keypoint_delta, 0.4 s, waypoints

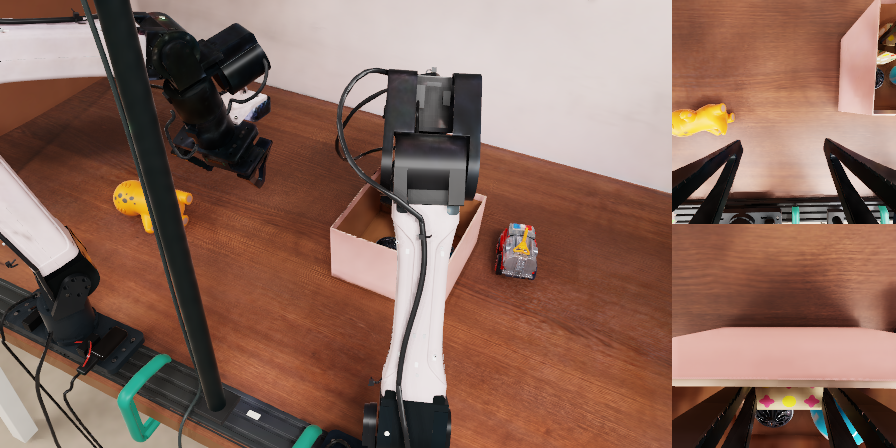R 135 668 774, 12 97 21, 89 -1 -46, 55. L -150 543 731, 16 94 31, 89 0 -46, 85. Camera 717, 0 66 75, 100 0 0

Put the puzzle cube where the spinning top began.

R496448500535499481463500518 L500501499500500501500498502
